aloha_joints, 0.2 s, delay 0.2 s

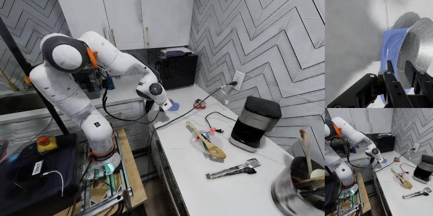R joints 20 -15 -6 -153 77 157 -18, 472 152 50, 40 53 -75, 46 60 66, 24. Camera 121 -550 586, 35 74 -58, 90 -44 -1
[0.349, -0.261, -0.097, -2.674, 1.346, 2.740, -0.310, 0.27]

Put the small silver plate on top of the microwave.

[0.370, -0.200, -0.094, -2.639, 1.421, 2.758, -0.371, 0.27]
